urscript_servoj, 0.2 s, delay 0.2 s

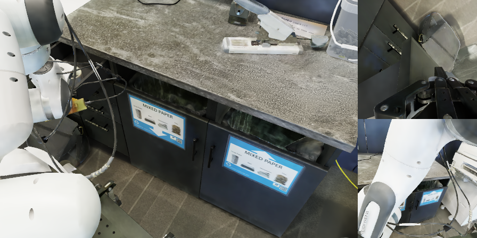R joints 56 52 4 -117 -2 195 -8, 319 572 -101, 17 41 -90, -92 39 0, 0. Camera 50 -275 726, 47 44 -76, 68 -73 0
servoj([0.9705, 0.9005, 0.0629, -2.0387, -0.0392, 3.4029, -0.1462])
rq_move(255)

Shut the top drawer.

servoj([0.9368, 1.0098, 0.0412, -1.8853, -0.0210, 3.4854, -0.1263])
